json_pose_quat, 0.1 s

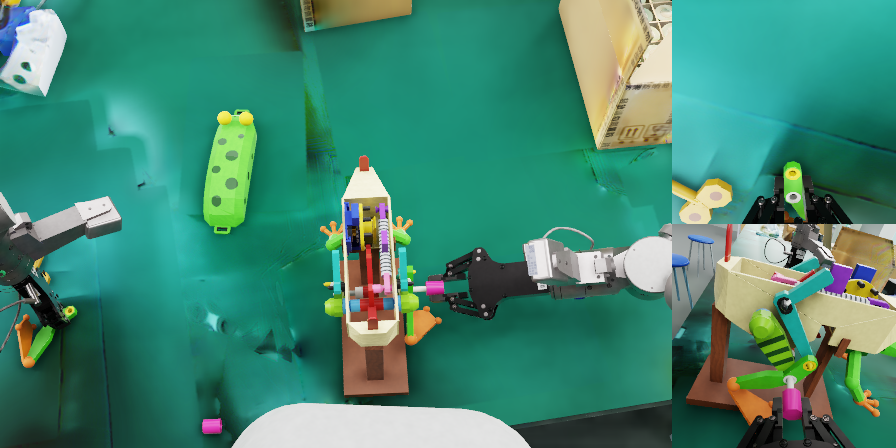R 412 -98 82, 6 97 -25, 97 0 23, 17. L 435 426 12, -8 -5 -100, -86 -51 9, 16. Camera 7 -6 1010, 48 3 -88, -4 -100 -6
{"right": {"position": [0.412, -0.098, 0.082], "rotation": [0.364, -0.505, -0.607, -0.494], "gripper": 0.017}, "left": {"position": [0.435, 0.426, 0.012], "rotation": [0.042, 0.868, -0.493, -0.022], "gripper": 0.016}}

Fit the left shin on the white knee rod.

{"right": {"position": [0.412, -0.098, 0.083], "gripper": 0.000}, "left": {"position": [0.434, 0.425, 0.024], "rotation": [0.042, 0.868, -0.494, -0.023], "gripper": 0.003}}
